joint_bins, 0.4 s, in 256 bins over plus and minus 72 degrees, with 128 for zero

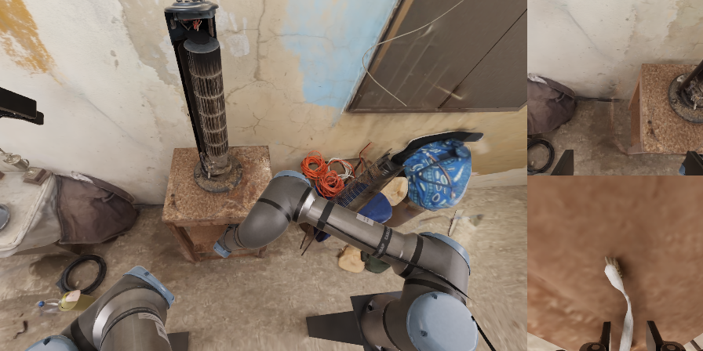R joints -37 -188 -61 -45 83 8, 461 -24 25, -15 -39 -91, 73 -66 17, 32. L joints -46 -53 -110 -87 69 41, 378 408 985, 48 -3 -88, -1 -100 3, 88. Camera 40 34 1303, 53 -12 -84, -10 -99 7

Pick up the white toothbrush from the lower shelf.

128 127 130 128 128 128 0 128 128 128 128 128 128 255
